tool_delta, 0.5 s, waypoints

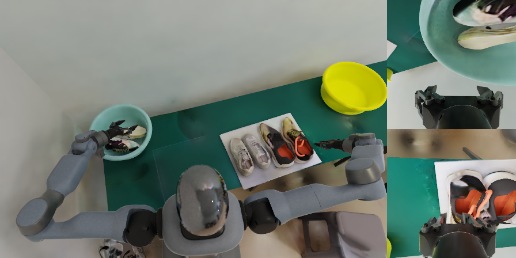R 689 1189 528, -25 86 45, -94 -11 -31, 37. L -363 1094 615, 51 49 71, -86 23 45, 93. Camera 1331, -1 89 46, 100 2 0

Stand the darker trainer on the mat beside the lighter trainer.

R496502489500500500501 L500500500500500500500
